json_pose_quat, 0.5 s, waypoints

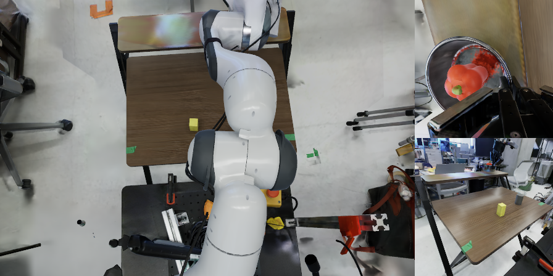R 831 -123 168, 29 -4 -96, -95 14 -30, 7. Camera 159 16 1158, 28 0 -96, -3 -100 0
{"arm": {"position": [0.831, -0.123, 0.168], "rotation": [0.097, -0.647, 0.748, -0.114], "gripper": 0.007}}

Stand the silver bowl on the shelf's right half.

{"arm": {"position": [0.838, -0.123, 0.148], "rotation": [0.098, -0.646, 0.748, -0.118], "gripper": 0.000}}
